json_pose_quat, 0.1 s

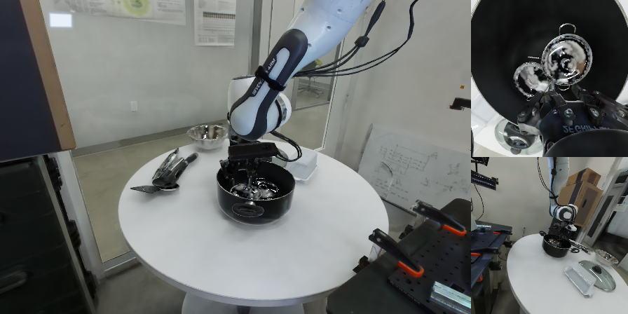R 615 148 63, 0 -1 -100, 35 94 -1, 42. Camera 36 571 519, 74 -51 -44, -56 -83 3
{"arm": {"position": [0.615, 0.148, 0.063], "rotation": [0.001, -0.178, -0.984, 0.003], "gripper": 0.042}}

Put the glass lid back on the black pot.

{"arm": {"position": [0.607, 0.147, 0.113], "rotation": [0.014, -0.182, -0.983, 0.009], "gripper": 0.043}}
